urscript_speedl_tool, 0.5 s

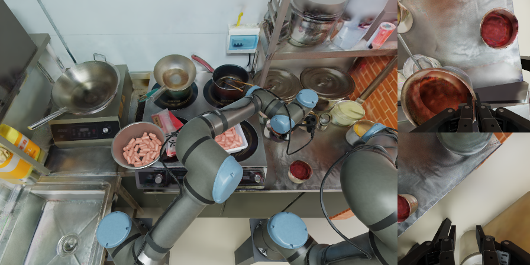R 732 897 332, 0 100 -1, 76 0 -65, 35. L 394 948 596, 1 100 6, -19 7 -98, 6. Camera 1183, -1 84 55, 100 2 0

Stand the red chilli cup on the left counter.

speedl(in_tool([0.000, 0.000, 0.000, 0.00, 0.00, 0.00]), a=5) # right
rq_move(154) # right
speedl(in_tool([-0.027, -0.010, -0.083, -0.01, -0.01, -0.03]), a=5) # left
rq_move(255) # left
